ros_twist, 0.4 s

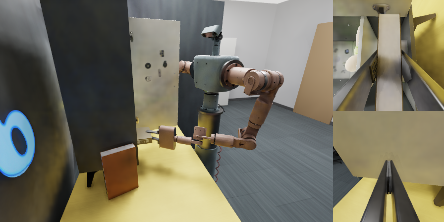R 316 -268 231, -17 96 -21, 98 18 -1, 0. L 461 -3 214, 76 -64 -1, -1 1 -100, 34. Camera 675 925 722, -33 -88 -34, -94 35 0

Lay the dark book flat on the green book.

right_twist: {linear: {x: 0.000, y: 0.000, z: 0.000}, angular: {x: 0.00, y: 0.00, z: 0.00}}
right_gripper: {position: 0.000}
left_twist: {linear: {x: 0.153, y: -0.022, z: -0.041}, angular: {x: 0.00, y: 0.01, z: 0.01}}
left_gripper: {position: 0.000}
